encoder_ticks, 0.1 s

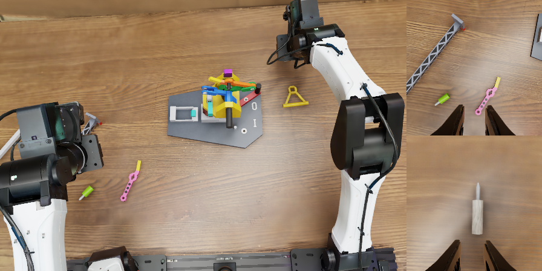R joints 6 130 107 -39 3 4, 560 -200 79, 49 1 -87, 3 -100 1, 21. L joints 10 63 68 -69 0 -1, 245 287 236, 44 7 -90, 15 -99 0, 19. Camera 34 27 900, 33 2 -94, -4 -100 -4
2114,3532,3262,1610,2078,2095,21,2157,2768,2824,1265,2048,2033,19

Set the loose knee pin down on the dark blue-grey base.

2106,3533,3261,1618,2069,2089,21,2157,2768,2824,1265,2048,2033,18
